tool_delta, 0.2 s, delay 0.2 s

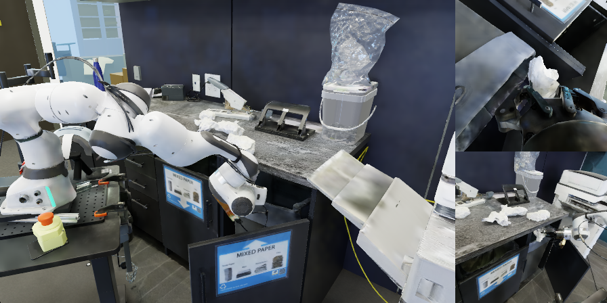R 67 619 1148, 6 25 97, -59 -77 24, 55. Camera 493, 0 39 92, 100 0 0

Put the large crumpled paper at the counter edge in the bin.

R468479526505490494460
